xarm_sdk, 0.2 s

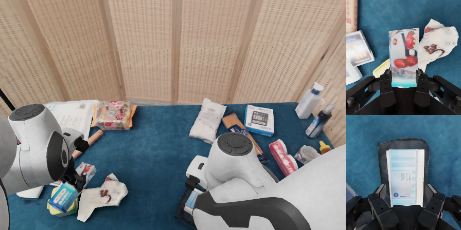R 266 -84 93, 0 0 -100, 87 -49 0, 76. L 315 357 107, -3 1 -100, -37 -93 0, 41. Camera -4 36 784, 68 1 -73, 3 -100 1
right.set_servo_cartesian([266.1, -84.0, 92.5, 180.0, -0.2, 60.8])
right.set_gripper_position(758)
left.set_servo_cartesian([314.8, 356.9, 107.0, 179.7, 1.5, -21.7])
left.set_gripper_position(410)

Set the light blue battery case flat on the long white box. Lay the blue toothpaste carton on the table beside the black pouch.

right.set_servo_cartesian([264.1, -85.2, 133.1, 179.8, 0.1, 61.1])
right.set_gripper_position(759)
left.set_servo_cartesian([315.0, 300.8, 116.1, 180.2, 0.1, -15.4])
left.set_gripper_position(308)
